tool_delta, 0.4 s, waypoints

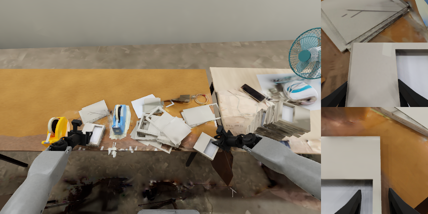R 313 868 352, -55 75 36, 56 1 83, 35. L -434 851 391, 13 69 71, 99 -1 -17, 59. Base. Head 0 56. Camera 887, 0 83 56, 100 0 0

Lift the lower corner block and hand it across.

R501500501500500500465 L499501501500500500527
